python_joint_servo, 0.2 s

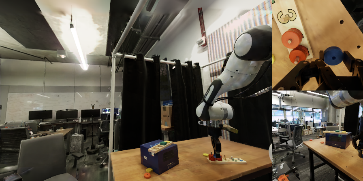R joints -26 -4 -2 -142 1 140 -73, 419 -226 76, 2 0 -100, -68 73 -2, 36. Camera -57 508 389, 90 -40 15, -40 -92 -5
arm.servo_j([-0.460, -0.066, -0.041, -2.470, 0.020, 2.435, -1.272])
arm.gripper.move(0.036)

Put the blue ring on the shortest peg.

arm.servo_j([-0.496, 0.005, -0.089, -2.382, 0.057, 2.397, -1.450])
arm.gripper.move(0.000)
